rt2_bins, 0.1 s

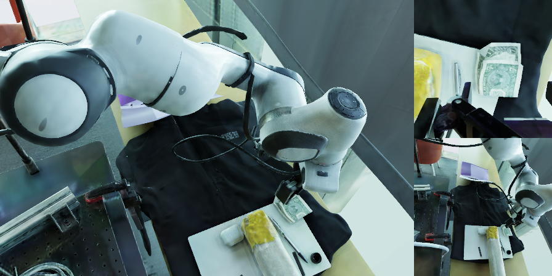R 742 -24 100, -2 4 -100, 97 25 0, 88. Camera 388 -301 862, 22 55 -81, 93 -37 0

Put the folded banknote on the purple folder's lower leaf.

0 128 128 124 128 128 129 1
